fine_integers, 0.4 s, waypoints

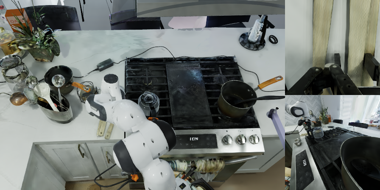R 584 -123 16, 13 11 -99, 75 64 17, 37. Camera -94 198 1206, 44 -39 -81, -66 -75 0
58437,-12274,1556,12779,27829,2412,3700

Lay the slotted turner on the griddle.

58480,-12285,1558,12870,27772,2418,3382
